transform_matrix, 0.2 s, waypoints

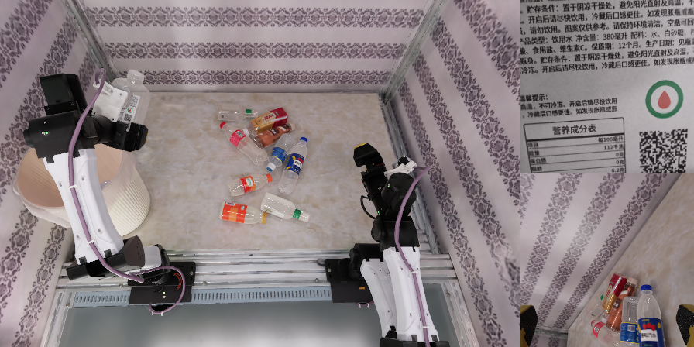R 258 -297 263, 98 6 -18, -12 -50 -85, 93. L 273 337 385, 66 -6 -75, -27 -95 -17, 80. Camera -181 25 950, 49 -3 -87, -3 -100 2
right matrix: 0.142 -0.124 0.982 0.258 -0.862 -0.504 0.061 -0.297 0.487 -0.855 -0.178 0.263; gripper: 0.093
left matrix: 0.697 -0.272 0.663 0.273 -0.313 -0.948 -0.060 0.337 0.645 -0.165 -0.746 0.385; gripper: 0.080

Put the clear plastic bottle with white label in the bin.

right matrix: 0.143 -0.125 0.982 0.258 -0.861 -0.505 0.061 -0.297 0.488 -0.854 -0.180 0.263
left matrix: 0.713 -0.033 0.700 0.243 -0.151 -0.983 0.108 0.379 0.684 -0.182 -0.706 0.388; gripper: 0.040
